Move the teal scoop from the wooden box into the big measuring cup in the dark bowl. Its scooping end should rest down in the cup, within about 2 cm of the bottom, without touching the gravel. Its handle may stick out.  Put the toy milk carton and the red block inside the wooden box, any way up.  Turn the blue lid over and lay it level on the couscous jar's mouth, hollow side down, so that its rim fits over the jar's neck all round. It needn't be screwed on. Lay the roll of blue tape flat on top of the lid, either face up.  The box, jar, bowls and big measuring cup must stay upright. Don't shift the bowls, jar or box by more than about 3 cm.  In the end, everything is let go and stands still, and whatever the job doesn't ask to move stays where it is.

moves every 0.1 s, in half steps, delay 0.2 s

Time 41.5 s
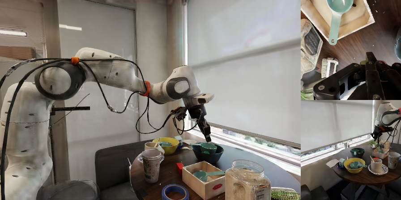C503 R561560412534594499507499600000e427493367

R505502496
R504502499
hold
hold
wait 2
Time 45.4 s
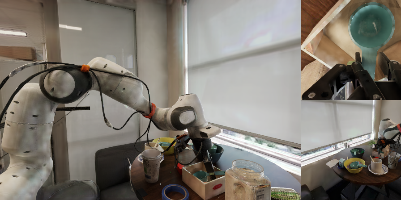C503 R559592397526596491531500595030e433495366

R503500501500500500477
R501500502500500500478
R501500502500500500478
R501500502
R501500502
R501500502
R500500500
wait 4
R500484500
R500470500
R500432500
R496400499
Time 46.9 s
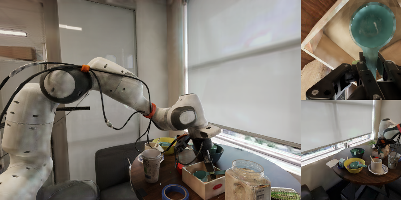C503 R559592397527596491531500595023e433495366

R499376509500490500490
R503364522501480497490
R529370556503456489490
R554382585503436482490
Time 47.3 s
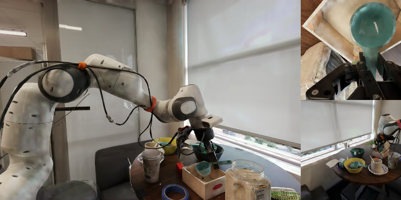C503 R563580397530595491530499595023e432495366

R571408611503426478490
R586428627504422473490
R595464639504428475490
R599492646505432477490
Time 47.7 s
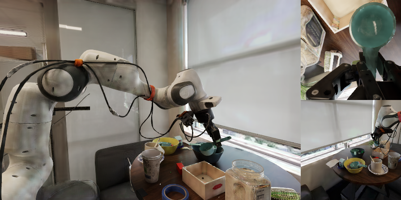C503 R570561409542591501503497600023e432495367

R598520657504440480490
R598534663504444482490
R589538656505452484490
R582534646505458484490
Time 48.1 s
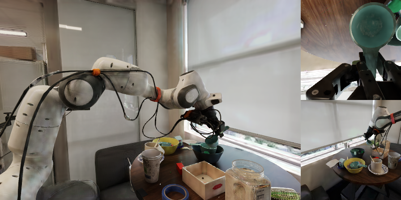C503 R583560430549585516471498596022e441501371

R566522611504468486490
R552510582503474489490
R535496548502482493490
R521488527501488496490
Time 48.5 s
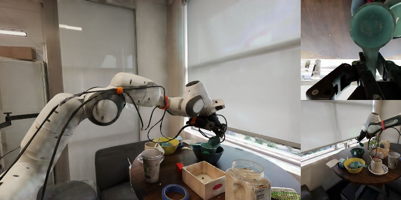C503 R592567449551582527455499589022e453512376

R511486515499492496490
R502486512499492498490
R497490511497492499490
R497492509498492501490
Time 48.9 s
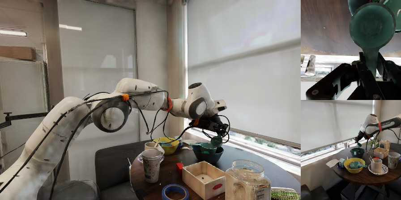C503 R596567452552580529452499588022e457517378

R496496508
R496500506
R496502501
hold
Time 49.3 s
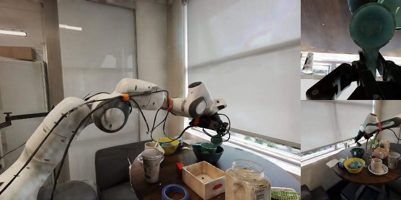C503 R596566454552580530449500586022e457517379

hold
hold
hold
R496502508
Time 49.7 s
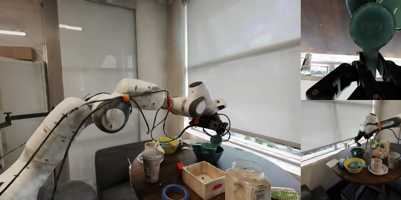C503 R596566454551580531448500586022e457518379

R494504519
R483508546497502505490
R476514569496504508490
R475518582494504508490
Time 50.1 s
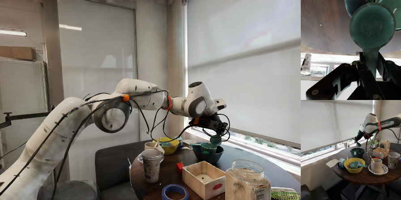C503 R595566455550581531448500585022e457518380

R478522587494506508490
R492536559495508504490
R506550530496508501490
R515564501497510499490
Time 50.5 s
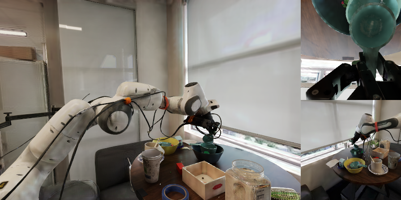C503 R589569468545584530446499584022e458522386

R519568487499510496490
R521556487500508494490
R514544491500508494490
R508526491500506494490
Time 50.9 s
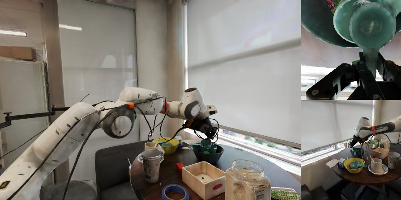C503 R589578471543586528447499585022e459526389

R506510492500506494490
R504502492500506494490
R503498491500506494490
R503498491500506494490
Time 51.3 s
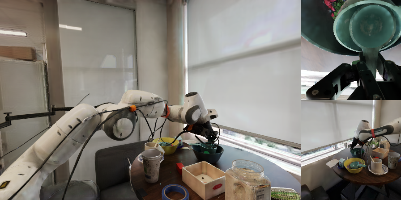C503 R590583471544586528447499585022e460528389

R503500491500506494490
R501502491501506496490
R497502491
R495500491
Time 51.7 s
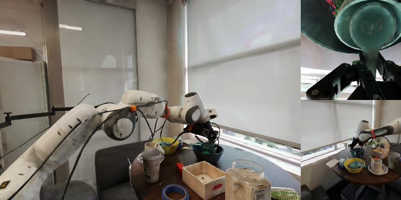C503 R591582471546584528448500586022e460527389

R493496492
R494494494
R495496497
hold
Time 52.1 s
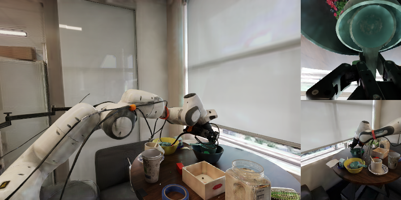C503 R591583470547584527450501586022e460526388

R499502504
R501504504
R501502504
R503502503
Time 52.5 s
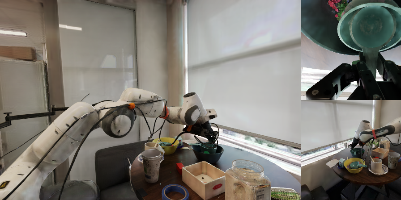C503 R590582469547584527450501586022e459525388

R503502503
R503502503
R503502503
R505502503
R505502503500500500514
R505502503500500500513
R505502503500500500513
R505500503500500500506
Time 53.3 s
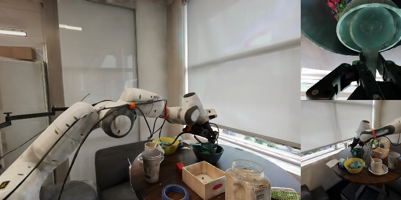C503 R590582470547584527450500586026e459525388

R505500503
R505498503
R503498503
hold
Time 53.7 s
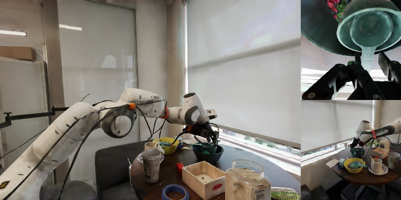C503 R590582470547584527450500586035e459525388

hold
hold
hold
R492486496
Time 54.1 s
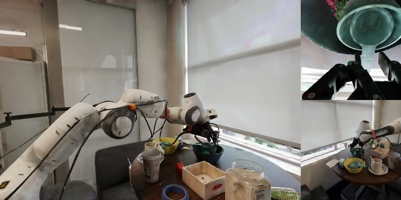C503 R591582470547584527450500587035e460526388

R490472495
R479440488499502503500
R468412481499504504500
R454416469501526510507
R445432461506546517507
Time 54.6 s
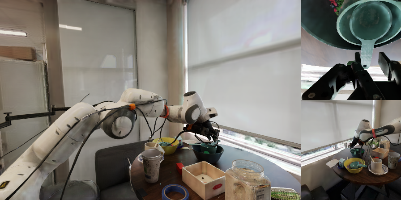C503 R591579470548583528450500587035e459525388

R437464456508566523513
R435490450507580527508
R433508444506588530514
R434510442508592529507
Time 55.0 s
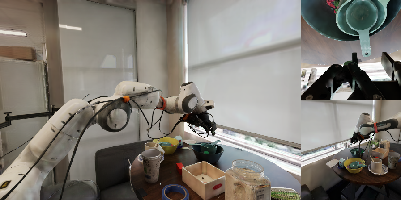C503 R586568467547586521470493595048e455520388

R430510435508594529517
R424506430508594529511
R411508422509594528509
R398510416509594528500
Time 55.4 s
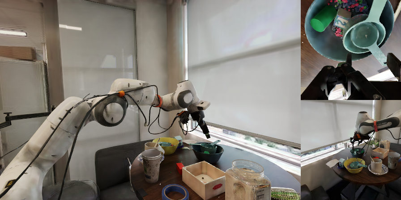C503 R578571461539592506515487598065e452517391

R376518406512596530500
R354524397514596531500
R334530386514596531500
R316532378515594533500
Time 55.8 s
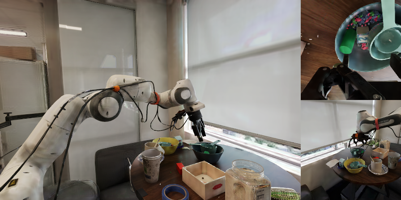C503 R568573451528596494560487579070e447513390

R317532381514586531500
R323530390516580528500
R351524412514562523500
R377520435512546517500
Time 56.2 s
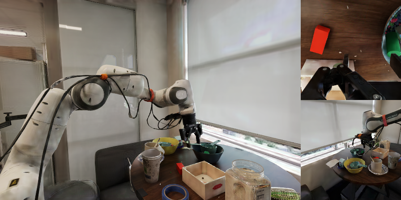C503 R550577437512599491589493545070e438503383

R410514458508528512500
R436510477507516508500
R454508488508510506500
R464506493508508506500
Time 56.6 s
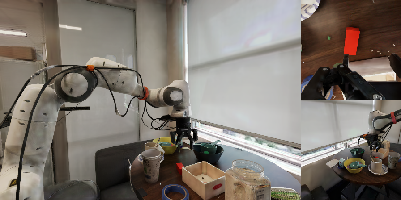C503 R538579428504600491597499525070e430496377

R469506496508506504500
R471504495508506504500
R475502496507504502500
R480502496
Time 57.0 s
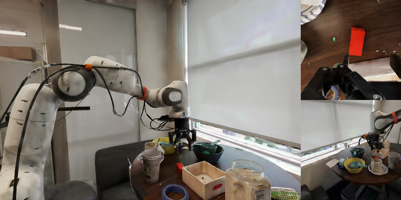C503 R535580428502600492597500522070e429495376

R489504497
R496506499
R501506502
R505504503
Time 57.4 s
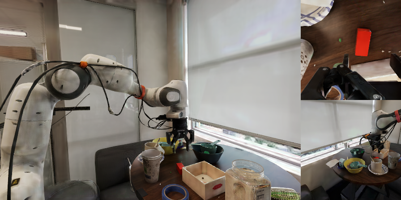C503 R532579427501600495598500521070e426494375

R506502504
R507500502
R507500502
R507500502
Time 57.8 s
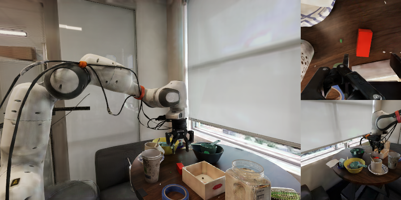C503 R532580427501600495598500521070e426494374

R507500502
R507500502
R507500502
R507518502498504501495
R506534500498506501495
R506572498498512501485
R505602496498518501489
R501606496498514501491
R496596495501510502500
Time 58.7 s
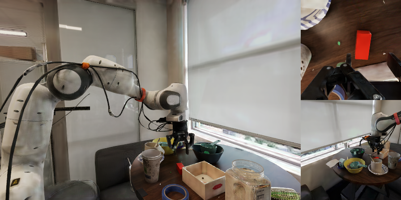C503 R533585427501600495598500517057e427494375

R492560496
R492528496
R491506497
R491498497
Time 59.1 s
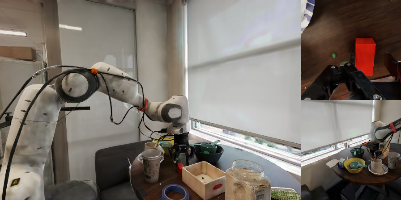C503 R534598427500600494599500512053e431497378

R491498497
R491498497
R491498497
R490498495
R492496496
R494496496
R497498499
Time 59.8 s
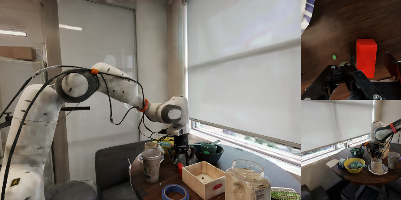C503 R533599427500600494599500512053e431497378

hold
hold
hold
hold
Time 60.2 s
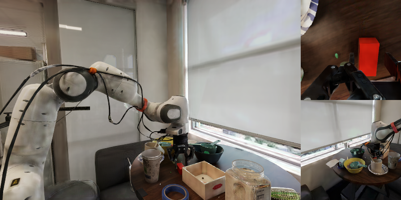C503 R532598426500600495599500512053e430496377

R503502501500498500460
R503502501500498500460
R503502501500498500460
R502502499500498500460
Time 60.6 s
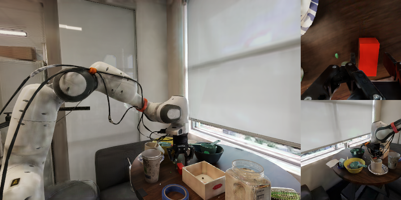C503 R532598426500600495599500512045e430496377

R502502499500498500470
R502502499498498501472
R502502499498498501472
R502502499498498501472
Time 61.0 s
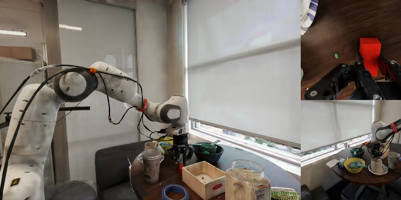C503 R532598426501600495599500512028e430496377

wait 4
R502486499
R502472499
R502434499
R501396497
R499364492
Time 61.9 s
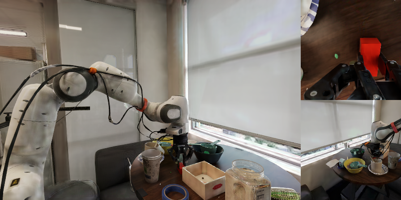C503 R533597427501600495599500513028e430496377

R498346488
R513350449496486506490
R531364414494472513490
R550386376493462517490
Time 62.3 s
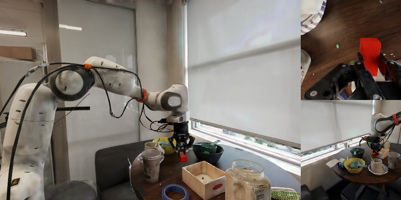C503 R533584428501600495599500513028e428495376

R564406357492456520490
R564472369492462520490
R562532389493470517490
R548586427494480513490
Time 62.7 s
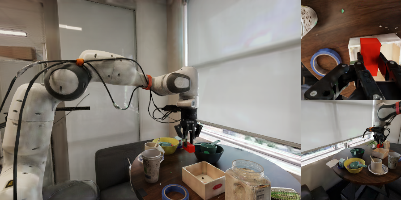C503 R539565410495600493595507531028e430495372

R533616453494488508490
R521616480497494503490
R510610492
R501596497
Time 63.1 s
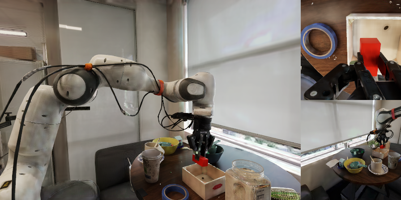C503 R546576397489599490590514541028e438499372

R497584499
R495564497
R496546499
R496524499
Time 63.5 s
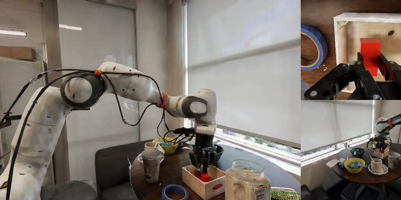C503 R547593397488599489590515542028e441501374

R498506501
hold
hold
R498500501501500497514
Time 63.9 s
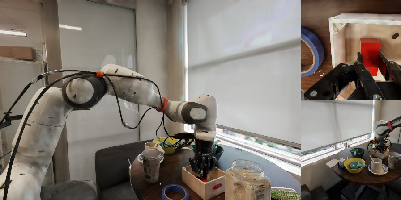C503 R547597396488599488590515542028e441502374

R498500501501500497510
R496500501501500497510
R494498500
R494494500
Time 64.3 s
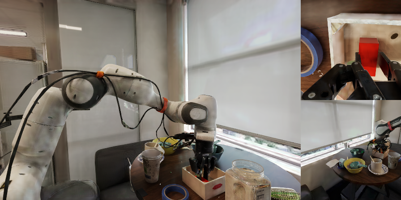C503 R547597397489599489590515542037e441502374

R494490502
R494490502
R497494503
hold
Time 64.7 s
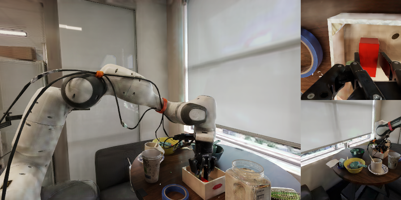C503 R547597396490599489590514542038e441501374

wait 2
R500486500
R502470499
R502430499
R500394500
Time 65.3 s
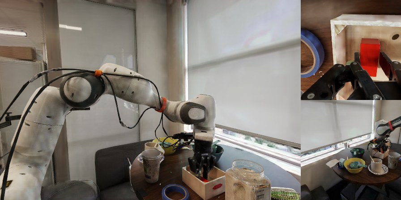C503 R547596397490599489590514542038e440501374

R499370509499496503500
R499362517498492501500
R501394567498468494508
R502430615499446490508
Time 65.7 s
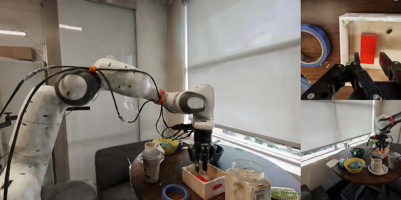C503 R546584397491599490589512543038e437499373

R501464656496428487514
R503482676494418481507
R512488682494412477513
R519490679496410474507
